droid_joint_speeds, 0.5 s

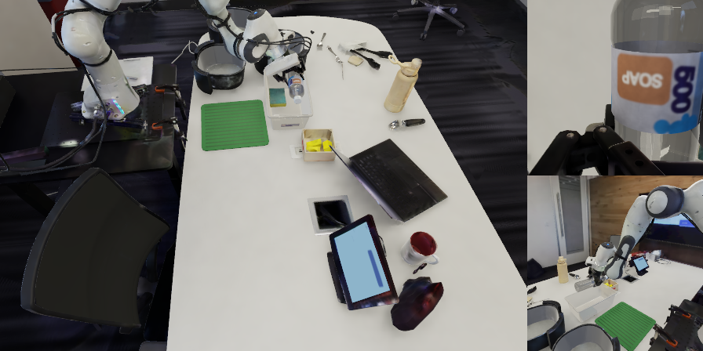R joints 7 45 -7 -108 -29 181 -52, 723 43 190, 48 -5 -88, -87 10 -48, 65. Camera 443 -1034 1120, 7 55 -83, 99 -13 0

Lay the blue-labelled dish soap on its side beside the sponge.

[0.07, 0.02, -0.03, 0.04, -0.01, -0.01, 0.02, 0.72]
